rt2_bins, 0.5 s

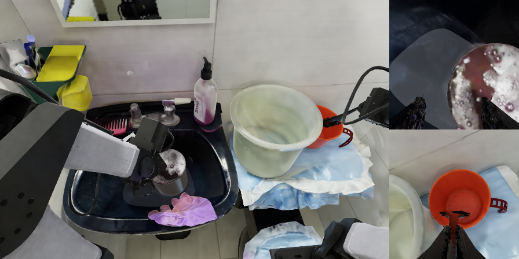R 299 -388 263, 73 -10 -68, -33 -92 -23, 7. L 272 159 76, 44 10 -89, 53 -83 17, 49. Camera -52 52 667, 61 -6 -79, -8 -100 1

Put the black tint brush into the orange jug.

0 130 127 79 115 94 125 255 128 128 128 129 128 127 118
